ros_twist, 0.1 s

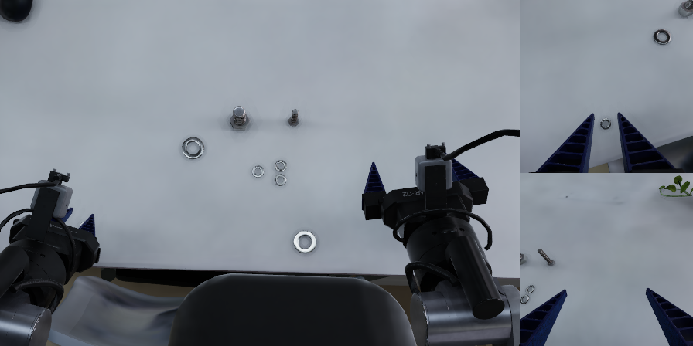R 343 -218 118, 80 12 -58, 16 -99 1, 103. L 260 268 69, 59 -15 -79, -26 -97 -2, 32. Camera 132 -5 1137, 18 0 -98, 3 -100 0

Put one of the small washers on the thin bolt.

right_twist: {linear: {x: 0.000, y: 0.000, z: 0.000}, angular: {x: 0.00, y: 0.00, z: 0.00}}
right_gripper: {position: 0.103}
left_twist: {linear: {x: -0.019, y: 0.012, z: -0.036}, angular: {x: -0.01, y: 0.11, z: -0.05}}
left_gripper: {position: 0.032}
